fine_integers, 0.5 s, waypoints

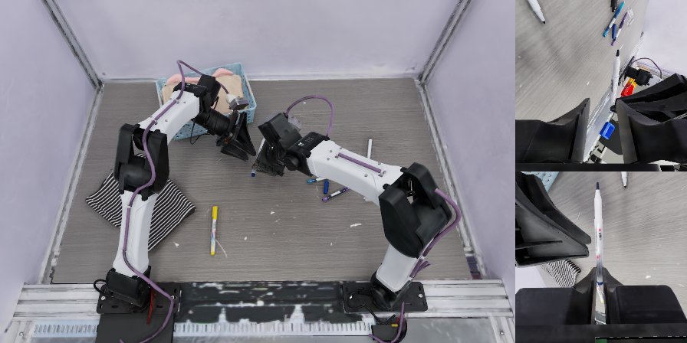R 322 4 127, 50 34 -79, -22 -83 -50, 9. L 370 31 116, -21 -81 -55, -13 -53 84, 40. Camera -159 -9 949, 49 1 -87, 0 -100 -2
32216,424,12718,-25626,4847,-6267,928,36991,3070,11620,21362,-2611,-1542,4033

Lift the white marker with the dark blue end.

32163,335,12410,-25745,4941,-6189,0,36709,2703,12789,20928,-2511,-1675,4062
